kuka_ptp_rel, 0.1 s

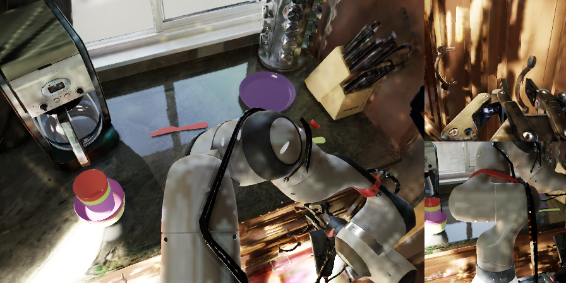R joints -17 66 -53 -127 122 86 -63, 305 -433 66, 81 6 -58, 58 5 81, 32. Camera -6 -8 1007, 56 -20 -80, -33 -94 0

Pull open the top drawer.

PTP_REL {A1 -0.06, A2 -0.11, A3 0.02, A4 0.00, A5 -0.09, A6 0.07, A7 -0.02}
GRIP(31.6)
